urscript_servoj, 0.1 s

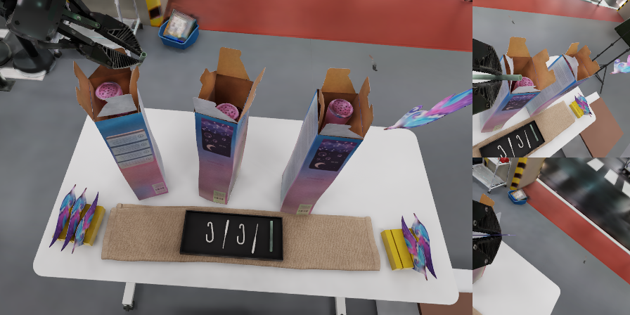R joints 145 -55 -178 -122 167 0 -57, 457 -378 609, 76 -11 -64, -57 -59 -57, 1. L joints -100 44 -59 -73 29 8 -89, 554 143 567, 14 -74 -66, -83 28 -48, 7. Camera 156 2 937, 50 -5 -86, -1 -100 5
servoj([2.5242, -0.9608, -3.1134, -2.1341, 2.9229, 0.0072, -0.9903]) # right
rq_move(252) # right
servoj([-1.7428, 0.7766, -1.0341, -1.2698, 0.5005, 0.1369, -1.5616]) # left
rq_move(237) # left

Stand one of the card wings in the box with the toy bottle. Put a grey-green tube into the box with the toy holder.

servoj([2.7008, -0.5810, -3.1291, -1.9522, 2.8776, 0.3136, -0.6946]) # right
rq_move(255) # right
servoj([-1.7228, 0.8011, -1.0136, -1.2123, 0.5513, 0.2436, -1.5047]) # left
rq_move(255) # left
